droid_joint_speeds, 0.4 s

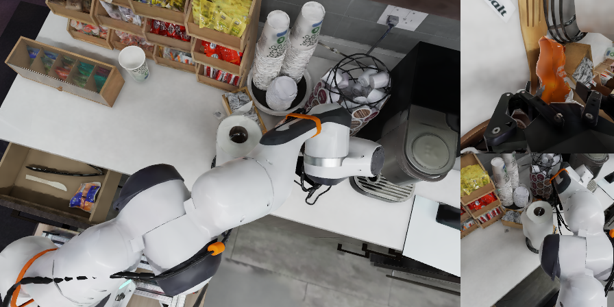R joints -50 52 -1 -73 38 105 -53, 540 -428 257, 29 56 -78, 16 77 62, 88. Camera 199 -334 1177, 27 6 -96, 23 -97 0

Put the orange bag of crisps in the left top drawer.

[-0.01, 0.01, 0.01, 0.02, 0.01, -0.02, 0.00, 0.00]
